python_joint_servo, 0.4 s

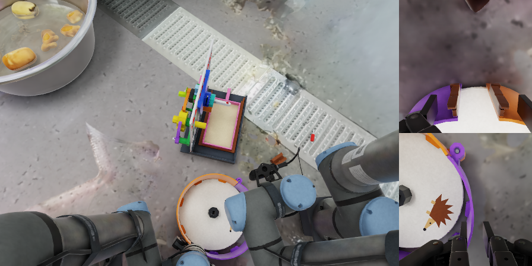R joints 13 -102 -135 -213 -90 269, 79 -149 146, 0 1 -100, 24 -97 -1, 20. L joints -166 -103 -156 -11 90 -216, -59 83 90, 1 -1 -100, 64 77 0, 88. Camera 43 84 973, 34 -6 -94, -8 -100 3
right.servo_j([0.231, -1.788, -2.349, -3.709, -1.573, 4.688])
right.gripper.move(0.020)
left.servo_j([-2.890, -1.792, -2.724, -0.192, 1.568, -3.776])
left.gripper.move(0.088)

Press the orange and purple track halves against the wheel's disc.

left.servo_j([-2.888, -1.814, -2.728, -0.167, 1.568, -3.776])
